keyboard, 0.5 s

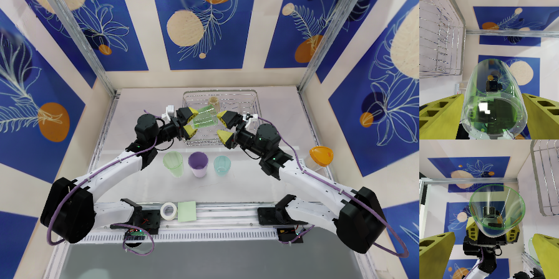R 31 565 401, -80 3 60, 2 100 -3, 92. L -57 571 427, 86 5 51, 3 -100 6, 71. Camera 854, -1 86 51, 100 1 0

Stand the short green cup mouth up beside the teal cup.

R> f1 w1 L> d1 x42
